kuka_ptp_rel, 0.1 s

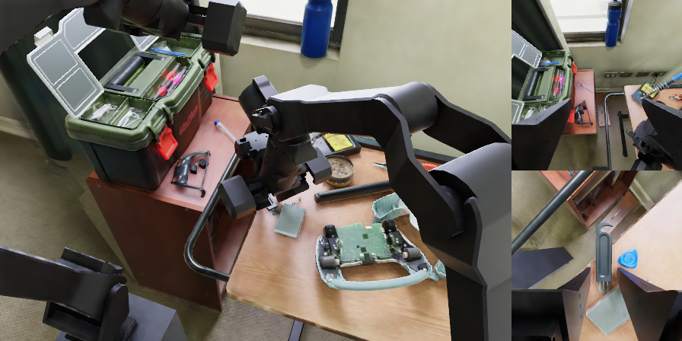R joints 47 120 85 -42 -1 -1, 299 89 13, 14 16 -98, 74 -67 -1, 32. L joints 0 70 74 -45 0 1, 349 228 283, 76 -1 -65, -2 -100 0, 86. Camera -108 -30 554, 64 23 -74, 34 -94 0

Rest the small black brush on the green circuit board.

R: PTP_REL {A1 -0.12, A2 -0.15, A3 -0.29, A4 0.46, A5 -0.11, A6 -0.23}
R: GRIP(20.5)
